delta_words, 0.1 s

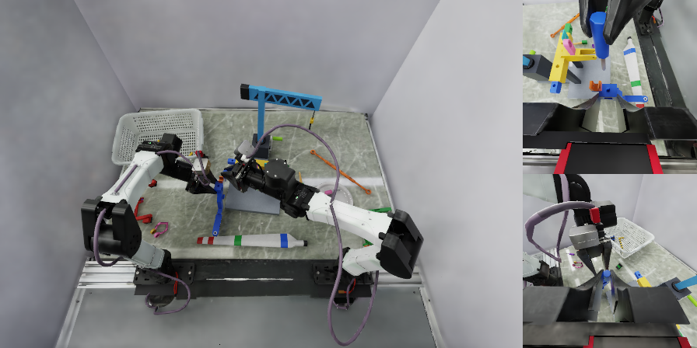R -92 663 395, -88 9 47, 47 1 88, 14. L -138 765 396, 90 42 -11, -11 -1 -99, 32. Camera 952, 2 86 50, 100 -2 0

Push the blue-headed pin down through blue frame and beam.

R right 18 up 6 away 16 tipnear 1 cw 14 tipleft 1 close 14 L tipaway 0 close 32
